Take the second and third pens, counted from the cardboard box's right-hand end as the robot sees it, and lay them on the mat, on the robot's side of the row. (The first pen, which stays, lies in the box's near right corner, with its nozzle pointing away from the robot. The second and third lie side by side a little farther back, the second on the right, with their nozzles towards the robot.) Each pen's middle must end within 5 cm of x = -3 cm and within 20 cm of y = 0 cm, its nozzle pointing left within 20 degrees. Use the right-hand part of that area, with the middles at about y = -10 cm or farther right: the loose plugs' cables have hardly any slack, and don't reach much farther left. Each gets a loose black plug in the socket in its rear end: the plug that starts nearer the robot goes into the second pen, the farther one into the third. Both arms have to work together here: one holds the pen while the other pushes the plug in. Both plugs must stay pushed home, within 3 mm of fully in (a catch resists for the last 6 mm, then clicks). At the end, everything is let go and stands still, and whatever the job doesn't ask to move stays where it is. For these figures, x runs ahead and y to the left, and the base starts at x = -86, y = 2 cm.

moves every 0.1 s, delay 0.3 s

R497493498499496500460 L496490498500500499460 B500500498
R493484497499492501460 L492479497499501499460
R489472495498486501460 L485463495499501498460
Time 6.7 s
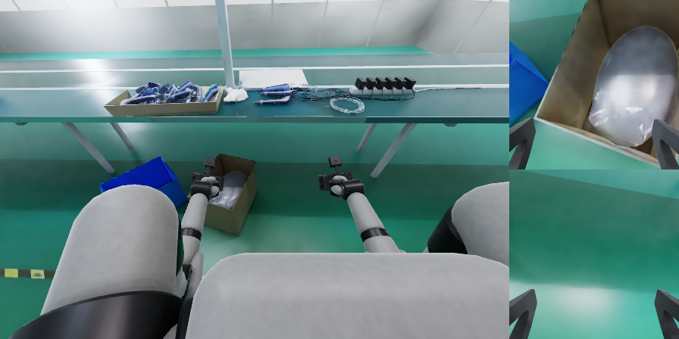C547 R587659381512566575598481500089e576606263 L443659381484566574597522501089e456605264

R486466491497483501460 L481454493498501497473
R485464490497481500473 L480449492499502497489
R485466489496481500490 L481450492498503498500
R485466489496481500500 L482451492498502498500
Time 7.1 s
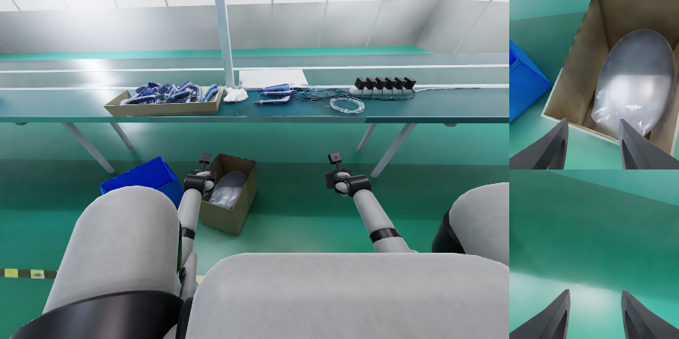C547 R584651379502567574597482514030e582604261 L440649379487568572598519500034e452605262

R485461491497481500500 L483450493498502497500
R485460492497481500500 L483446494499502497500
R485461491496481500500 L482446494499502498500
R485462490496481500500 L483447494499503498500
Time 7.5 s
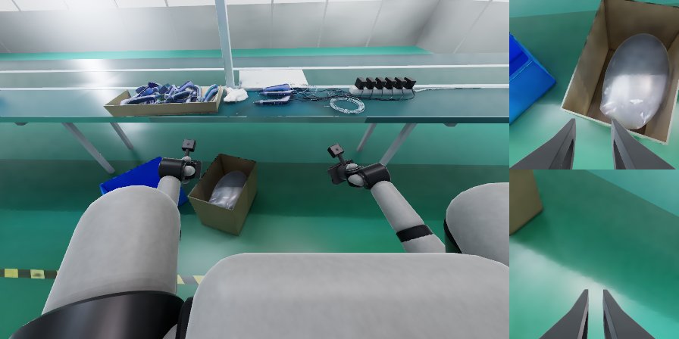C547 R577638374482571568590484541010e595597258 L432631375492571570599513498027e444601261

R486461491497481500500 L483446494499503497500
R486461490497481500500 L483445493499502497500
R485460490497481500500 L483445493499502498500
R484458492498481500500 L484446493498502498500
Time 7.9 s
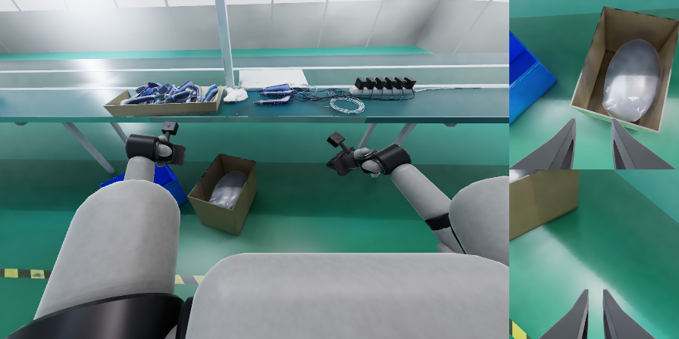C547 R571624370465575556576487564010e606586260 L425611371498574568600508495027e436594264

R484458492498481500500 L483446493498502498500
R483460490497480501500 L481446493499502498500
R483460489497480501500 L475447491498500500500
R485462491497482500500 L483467495
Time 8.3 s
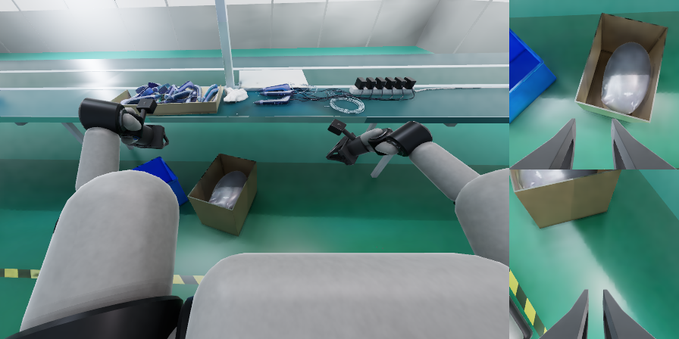C547 R566609366452578541557491582010e614574264 L419590368504575565600501492027e426582267

R488469492498486500500 L492485499
R490474494499488500500
R494485496499493501500 L500502499
R495488497499494500500 L500502499e495494495
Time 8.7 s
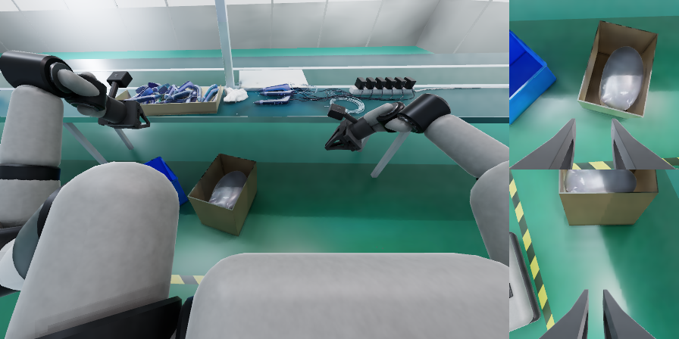C547 R559595362443579524534496594010e617562268 L413573366507576565600499491027e417566267

R495487495498493500500 L499502499e494492494
R494485496499493500500 L497501499
R496486499500495500500
R496491498500496500500
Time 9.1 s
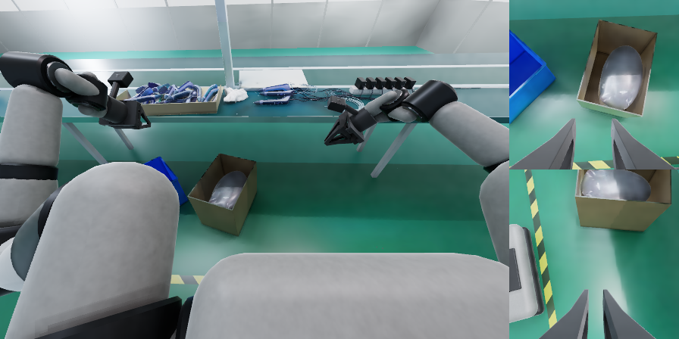C547 R556589360441579516524498597010e617558270 L413574366507577564600499491027e416566267

R496491498500496500500 Le493490493
R496491497500495500500 Le492488492
R496491498500495501500 L496501499
R497493499500496500500
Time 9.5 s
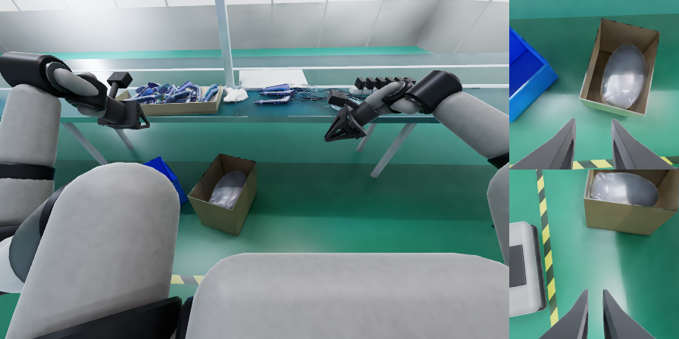C547 R555585359440579512518499598010e617555271 L413574366507576564600499491027e415564266

R498495499e500493502
R497496499 Le496493495
R498496500 Le496494496
R499497501 L498499500
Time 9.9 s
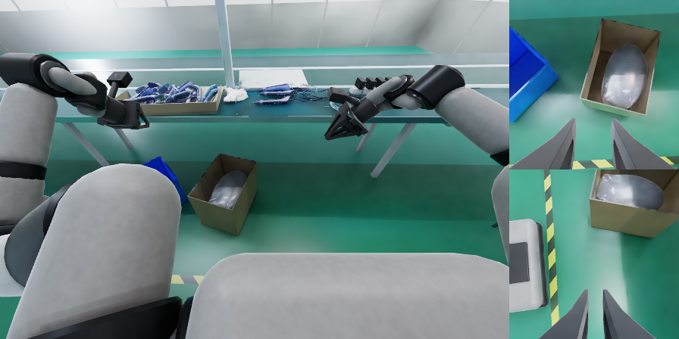C547 R555583359440579508514500599010e617554272 L412574366506577564600500491027e414562264

R499497500
R498498500
R499498500
hold
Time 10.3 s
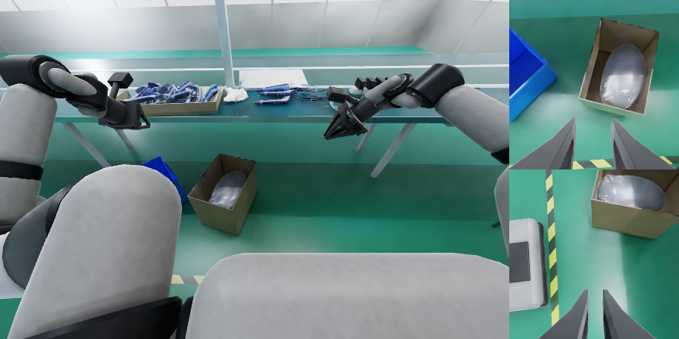C547 R554583358440579508513500599010e617553272 L413574366506577564600499491027e413561264

hold
hold
B505499500
B510498500
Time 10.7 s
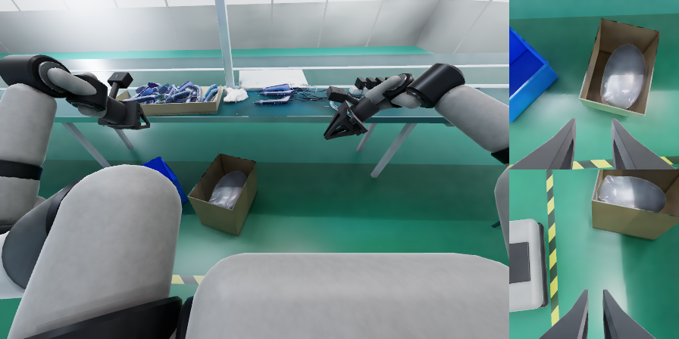C547 R554583358439579508512500599010e617553272 L413574366506577564600500491027e413561264

B514497499
B518496499
B518495499
B519495499
B519495499
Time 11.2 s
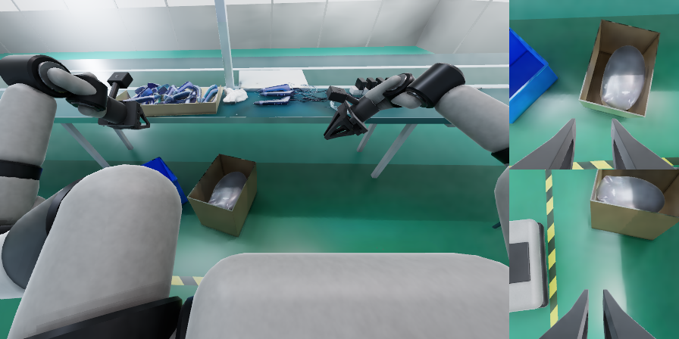C546 R553582362439579507512500599010e616552276 L412573369506577564600500492027e413560267

B519495499
B519495499
B518495499
B518495499
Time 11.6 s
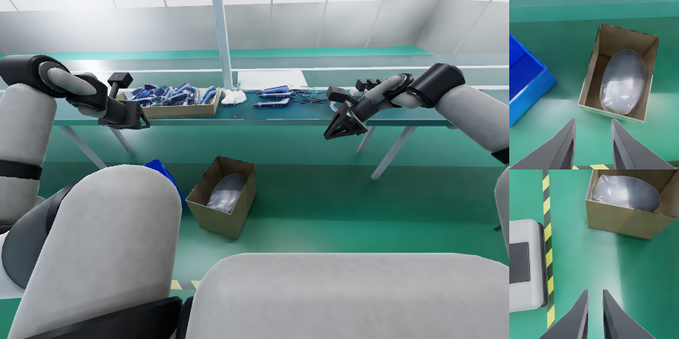C546 R554581361440579508514500599010e615551274 L412573370507577564599500490027e412559268

B518495499
B518495500
B519495499
B519495499
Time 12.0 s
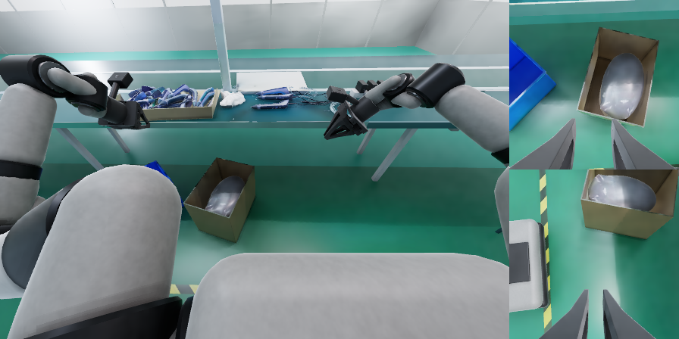C546 R557580360439579508513500599010e619551273 L415572367506577564600500491027e415558265

B519495499
B519495499
B519495499
B518495499
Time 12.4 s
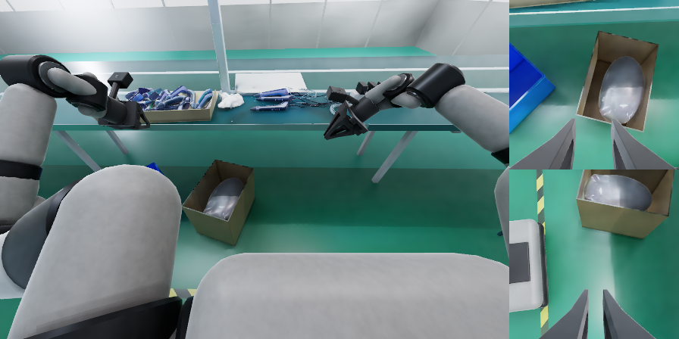C547 R555583361439579508512500599010e618553275 L414574369506577564600500491027e414561266

B518495499
B518495499
B518495499
B519495499
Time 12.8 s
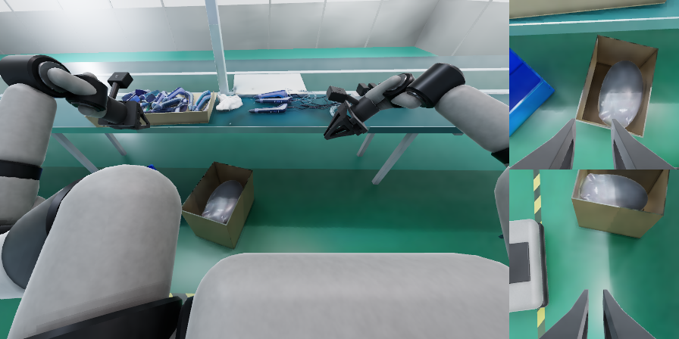C546 R553576360439579507512500599010e616546274 L412567367506577564600500492027e413554264

B519495500
B519495500
B519495499
B519495499
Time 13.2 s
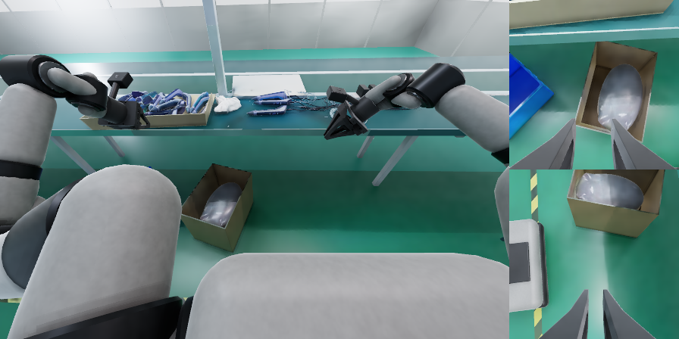C547 R554580360440579509515500599010e614550273 L413572371508577564599500489027e411558269

B519495499
B518495499
B518495499
B518495499
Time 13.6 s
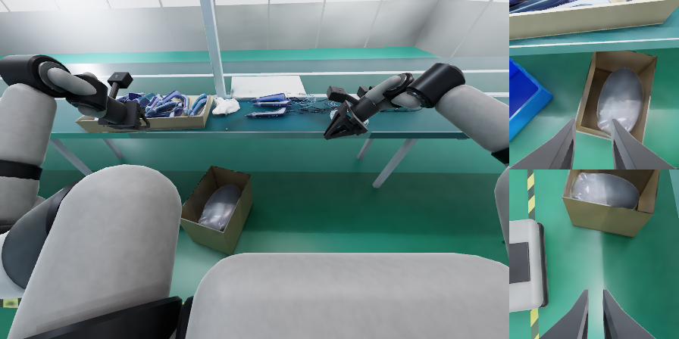C546 R555580362440579508513500599010e617550275 L414571371507577564600500490027e413557268

B518495499
B519495499
B519495499
B519495499
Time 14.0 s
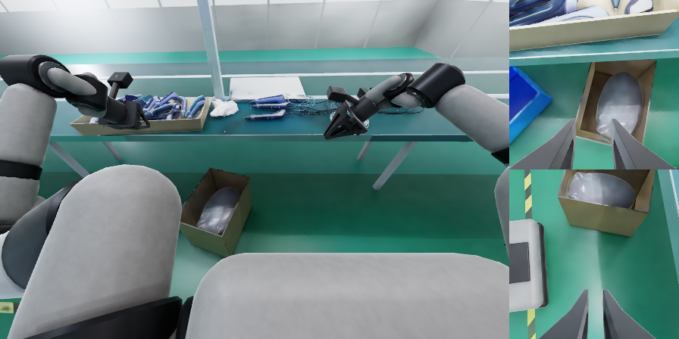C546 R554580362440579508513500599010e616550276 L413572371507577564600500490027e413558269

B519495499
B519495499
B518495499
B518495499
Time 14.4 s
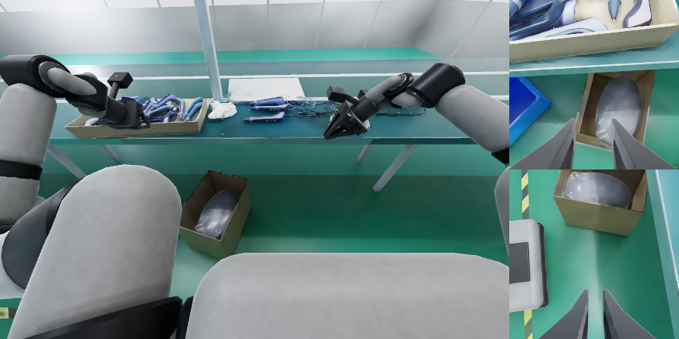C546 R555582362439579508513500599010e617553276 L413574370506577564600500491027e414560268

B518495499
B519495499
B519495499
B519495499
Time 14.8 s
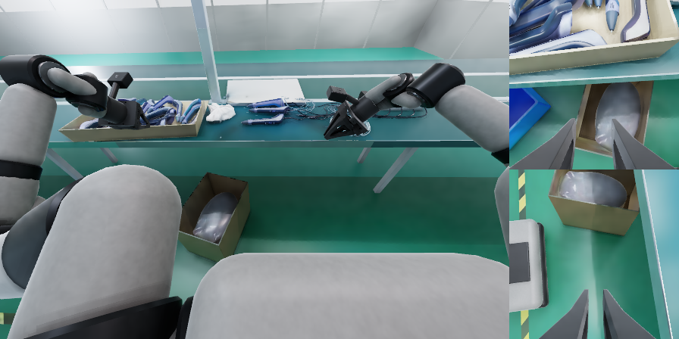C547 R553582360439579508512500599010e615552274 L411573368506577564600500491027e412560266

B519495499
B518495499
B518495499
B518495499
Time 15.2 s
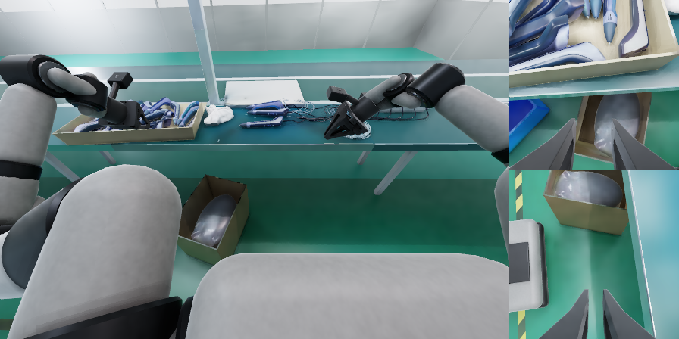C546 R554580362440579508513500599010e616550276 L412571371506577564600500491027e412558268

B519495499
B519495499
B519495499
B519495499
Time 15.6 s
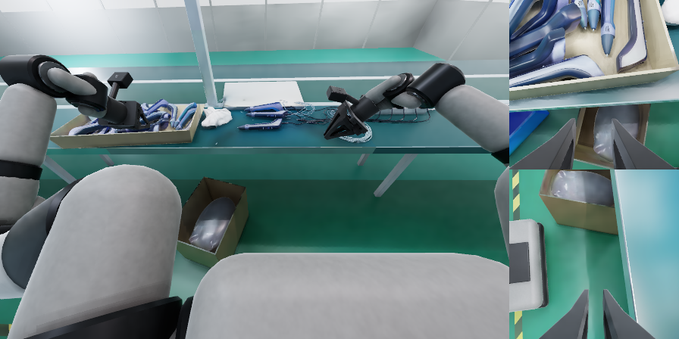C546 R553576365439579508513500599010e615546279 L411567373506577564600500491027e412554270

B518495499
B518495499
B518495499
B518495499
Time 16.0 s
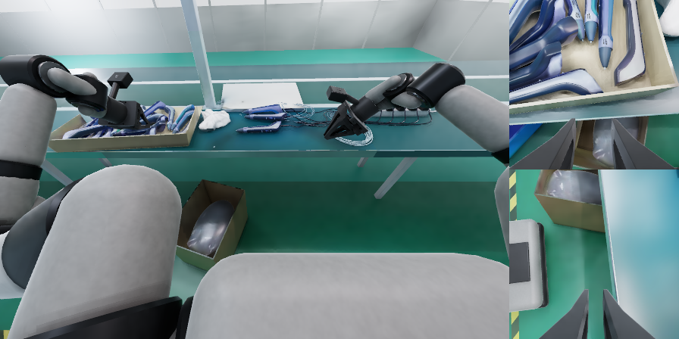C547 R554582361439579508513500599010e616552274 L412574369506577564600500491027e412560267

B519495499
B519495499
B519495499
B519495499
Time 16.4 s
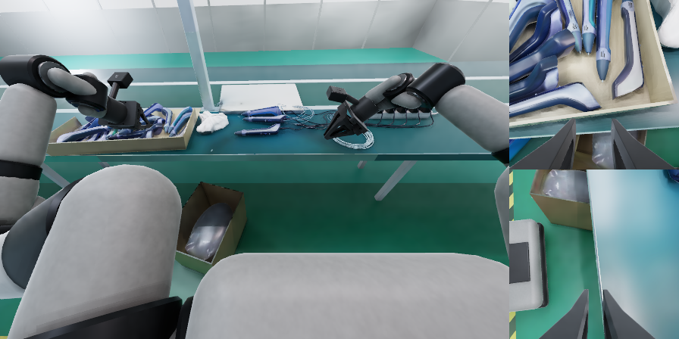C547 R553583366439579508513500599010e615553279 L412574374506577564600500491027e412561272

B519495499
B519495499
B518495499
B518495499
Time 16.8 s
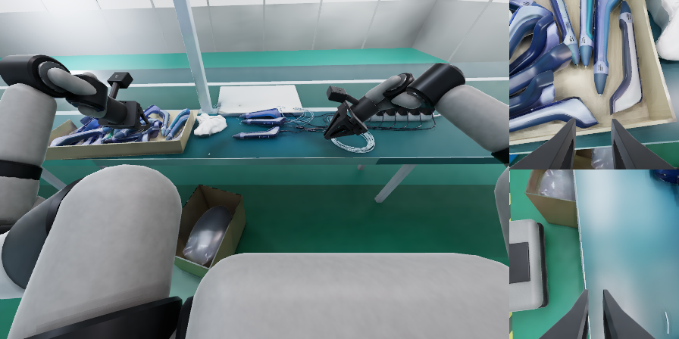C546 R555580362440579508514500599010e617550275 L414571372507577564599500490027e413558269

B518495499
B518495499
B519495499
B519495499
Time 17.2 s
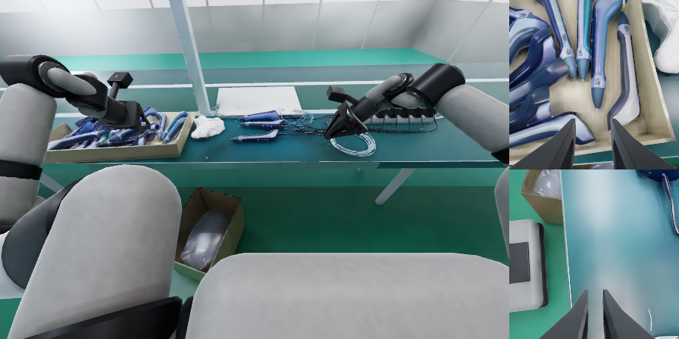C546 R552579362439579508512500599010e615549275 L411571369506577564600500491027e411557267

B519495499
B519495499
B519495499
B518495499
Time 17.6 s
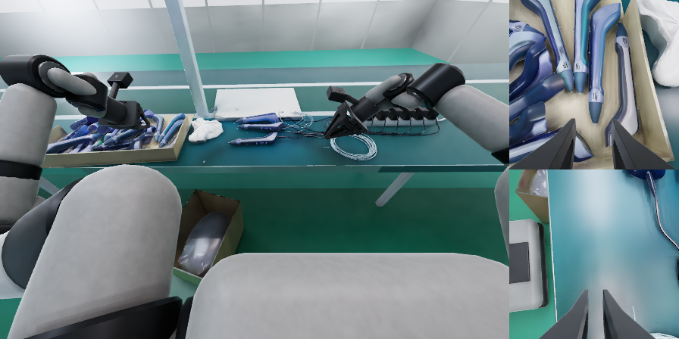C546 R552580361439579508513500599010e614550275 L411571369506577564600500491027e411558267

B518495499
B518495499
B519495499
B519495499
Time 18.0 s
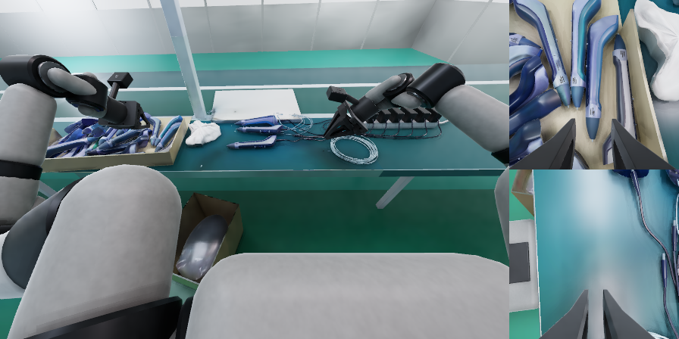C546 R554582357439579508513500599010e616552271 L413573366506577564600500491027e413560263

B519495500
B519495500
B518495499
B518495499
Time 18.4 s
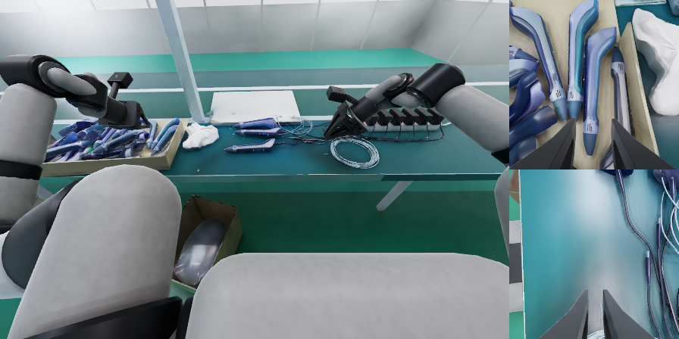C546 R555581360439579507511500599010e618551274 L413573366505577564600500492027e415559264

B518495499
B514496499
B509497500
B505498500
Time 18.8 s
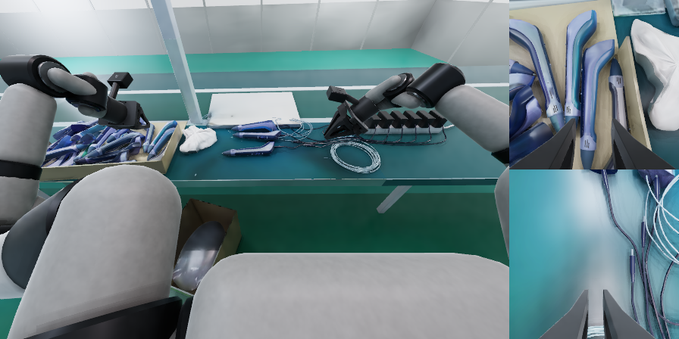C546 R554581365440579508513500599010e615551278 L412572373506577564600500490027e412559271

hold
hold
hold
hold
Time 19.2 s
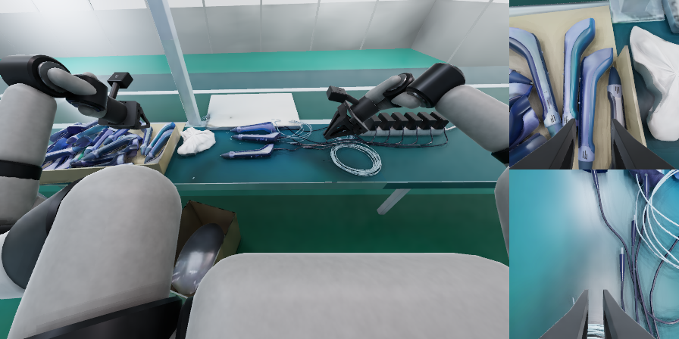C546 R552583363440579508513500599010e614553277 L411574372506577564600500490027e411561270

R494510508499501501500 L500512509
R489518515 L500523517
R485521516 L500526517
R488511510 L500512511
R492506508501501500500 L500506510e498492500
R494507508 L501509511e498492501
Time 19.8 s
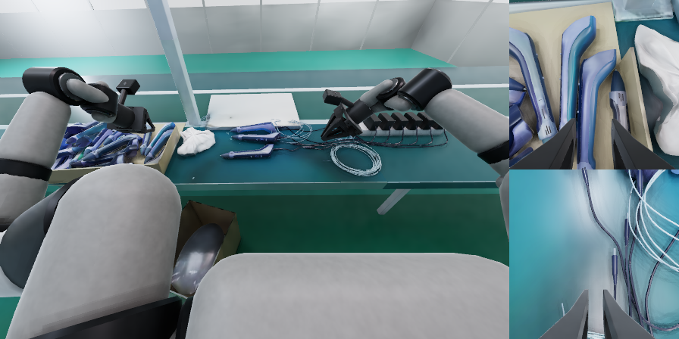C546 R551587366440579508514501599010e612555279 L411581376506577563600500491027e411560270

R494510506 L499512508
R495509504 L498506508502500500500
R496508504 L500504508
R496507503 L502507506
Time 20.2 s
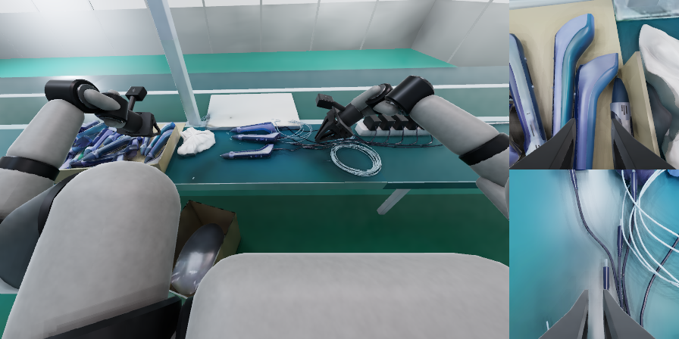C546 R548591369439579508515501599010e610558282 L411587379507577563600499490027e411558271

R496507503 L502507505
R496506503 L502504506
R496506503 L502504506
R496505503 L502504505
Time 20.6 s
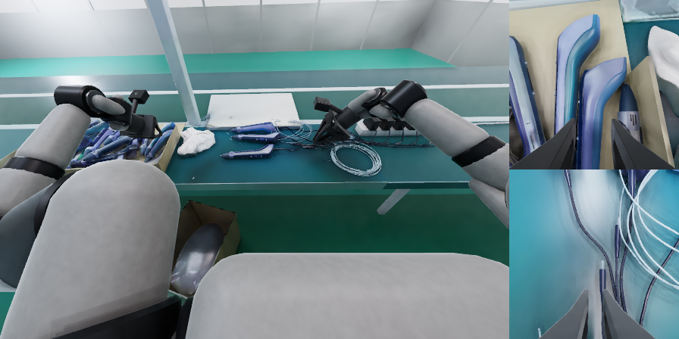C546 R547593371439579509515501599010e608559283 L411589382506577564600500491027e411559272

R497504502 L502502503
R497502501 L502499502
R497502501 L502499502
R497502501 L502499502
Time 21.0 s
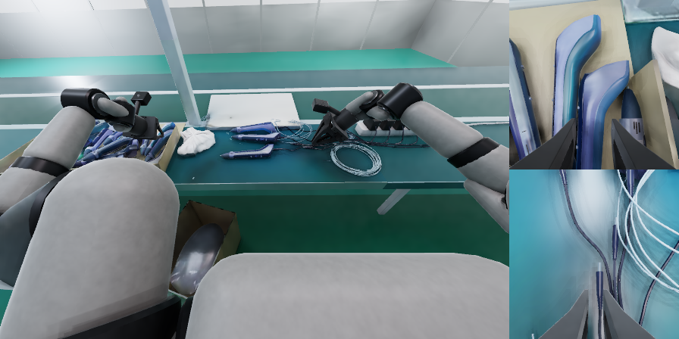C546 R547595371439579508515501599010e608560283 L411591383506577564600500491027e412559273

R498502500 L501499501
hold
hold
hold
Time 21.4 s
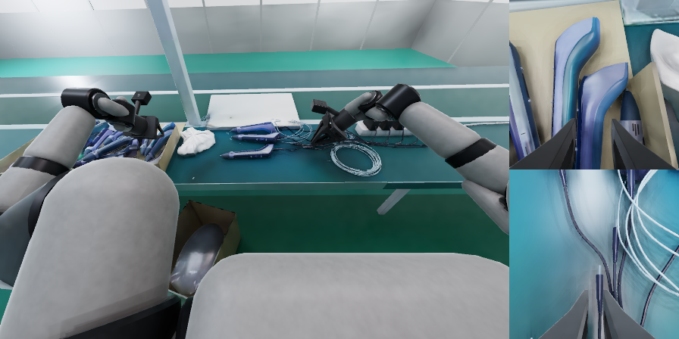C546 R546595371439579508515501599010e607560283 L411591384507576564600500490027e412559273

R500501500 L500505501
R500502500 L500509501500501500500
R500504501 L501513500
R500506500 L500515498
R499507500 L500514498
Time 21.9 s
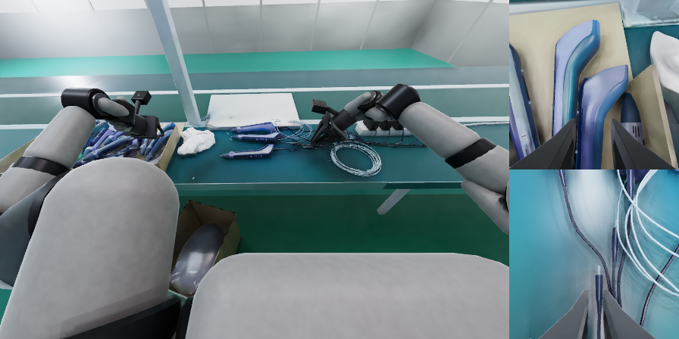C546 R546595372439579509515501599010e607560283 L411591384507576565599500490027e412559273

R500507499 L500512498
R500507499 L502508499
R500507500 L503507499
R500507500 L505506499
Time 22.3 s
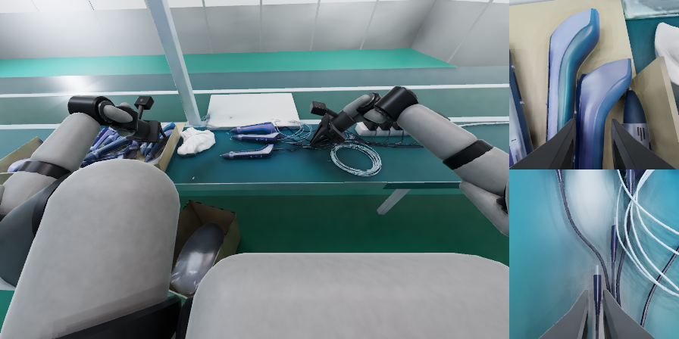C546 R546597372440579509515500599010e607561283 L411595384507576565599500489027e412560273

R500507499 L507507499
R500507499 L507508499
R500507499 L508507499
R500507499 L508508499
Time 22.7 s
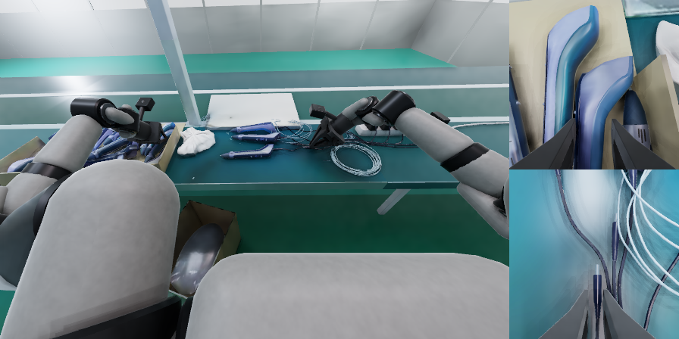C546 R546599372440579509515500599010e607562283 L411596384507576565599500490027e412561273

R500507500 L507509499
R500506500 L504511499
R500506499 L503512499
R501506499 L503510498
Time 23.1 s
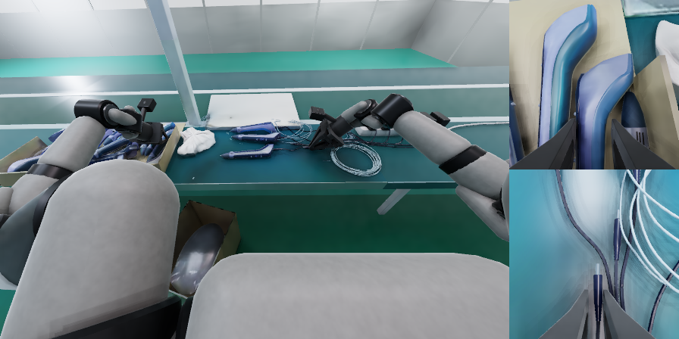C546 R546601372440579509515500599011e607563283 L412597385506575565600500490027e413562273

R501506499 L503508497
R501506499 L503506498
R501506499 L503506498
R501506499 L503505498
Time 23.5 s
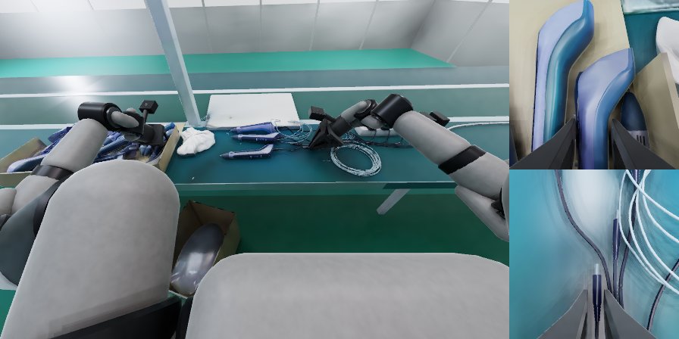C546 R546601372439579509514500599012e607563283 L412599385506575565599500490027e413562273

R501506499 L503506498
R501506499 L503505498
R501506499 L503505498
R501506499 L503504499
R501506499 L502504499
R501506499499500500489 L503503499499501499473
R501506499499500500489 L503504499499501499473
R502506499 L503503499499500500475
R502505498 L503503499499500500475
R502505498 L502503499499500500475
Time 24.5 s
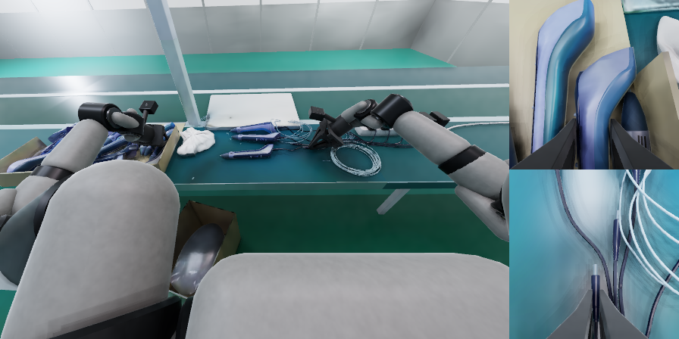C546 R546601372439579509514500599005e607563283 L412599385506575565599500490025e413562273

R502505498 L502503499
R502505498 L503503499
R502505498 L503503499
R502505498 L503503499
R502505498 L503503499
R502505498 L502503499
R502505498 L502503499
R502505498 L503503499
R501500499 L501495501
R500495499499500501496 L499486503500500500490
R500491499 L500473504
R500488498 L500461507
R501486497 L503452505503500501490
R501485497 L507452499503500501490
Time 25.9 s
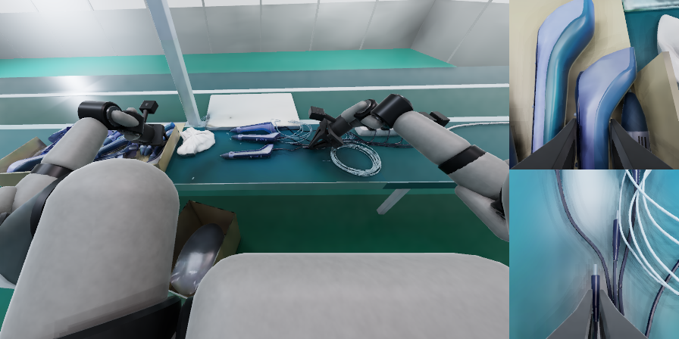C546 R546601372439579509514500599005e607563283 L412598385507577564599500490025e413561274

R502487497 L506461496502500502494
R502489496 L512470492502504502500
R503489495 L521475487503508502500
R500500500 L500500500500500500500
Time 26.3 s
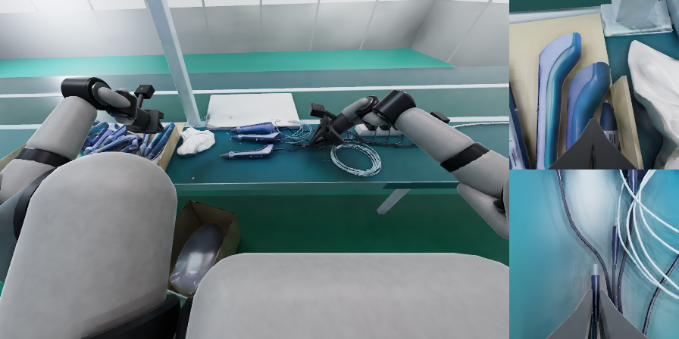C546 R545598372439578509514500599005e607562283 L415587385509577563599498488000e413558276

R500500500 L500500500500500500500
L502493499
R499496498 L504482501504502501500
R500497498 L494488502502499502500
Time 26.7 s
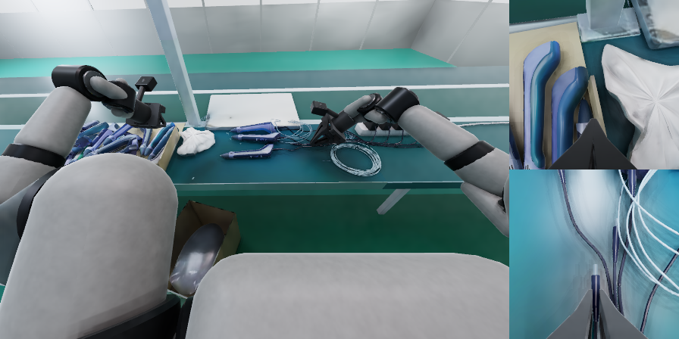C546 R546597372439579509515500599005e607561283 L421582382513577563598497483000e412556275

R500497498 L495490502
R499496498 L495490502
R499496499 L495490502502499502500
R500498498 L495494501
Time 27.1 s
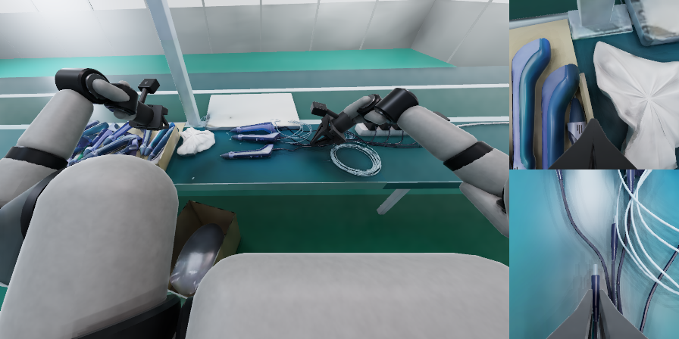C546 R546597372439579509515500599005e607561283 L423581381515576563598496480000e412557274

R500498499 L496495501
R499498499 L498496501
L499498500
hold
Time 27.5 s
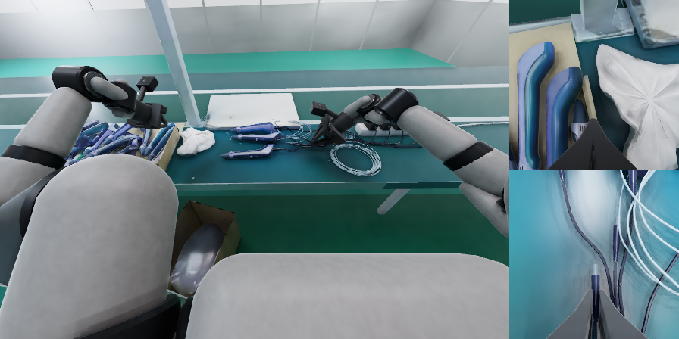C546 R546597371439579508514501599005e607561283 L422580382514576564598497481000e412557274

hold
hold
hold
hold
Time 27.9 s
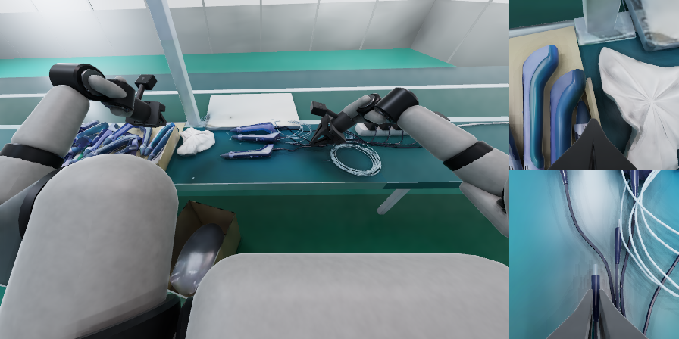C546 R546597371438578508514501599005e607561283 L422579382514575564598498481000e412556274

hold
L494508502500498500528
L487515505500497500528
L489513503499498500520
L493515502498499499500
L492513503
L491513503499498499500
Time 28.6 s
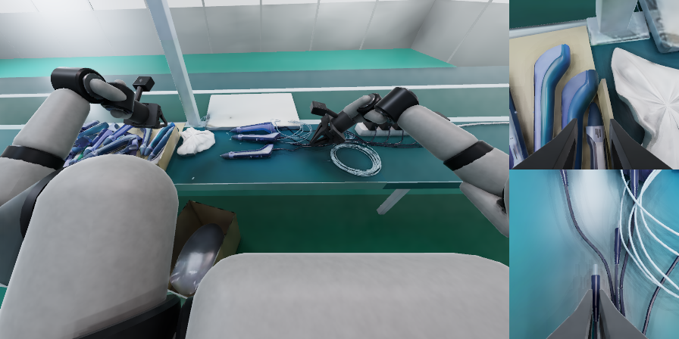C546 R546596371438578508514501599005e607561283 L418581383511575565599500484025e412557274

L496507502
L496507502
L496507503500499500500
L497507502
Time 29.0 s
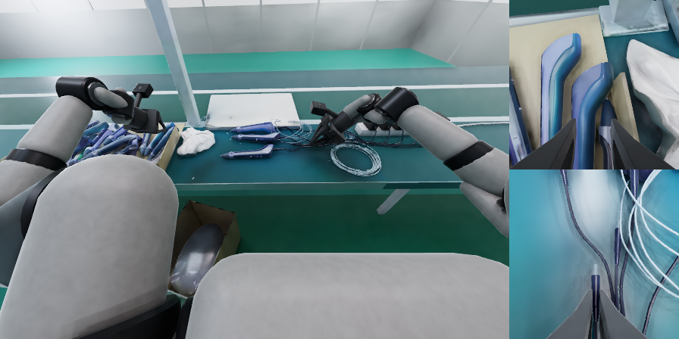C546 R546596371438578508514501599005e607561283 L415586384510576564599499486026e412557274

L498506503
L497507503
L497507502500499499500
L498504502
